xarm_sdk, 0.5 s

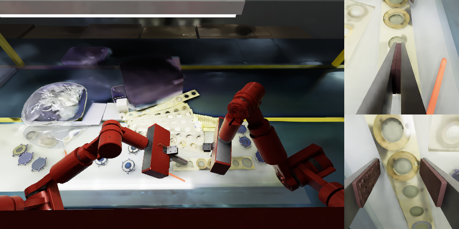R 366 -160 27, 0 0 -100, 97 -26 0, 47. L 365 -49 27, -2 -71 -71, -100 4 0, 0. Base. Head 0 50. Camera 112 0 617, 64 -1 -77, -1 -100 0
right.set_servo_cartesian([365.6, -160.0, 27.5, 179.9, -0.3, 75.0])
right.set_gripper_position(424)
left.set_servo_cartesian([364.8, -49.1, 27.3, -179.9, -44.9, -92.1])
left.set_gripper_position(0)
base.move(0.0, 0.0, 0.0)
head.move(0.0, 50.0)

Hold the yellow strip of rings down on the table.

right.set_servo_cartesian([366.8, -161.3, 23.4, 179.8, -0.3, 75.1])
right.set_gripper_position(423)
left.set_servo_cartesian([364.4, -52.8, 20.4, -179.7, -44.9, -92.3])
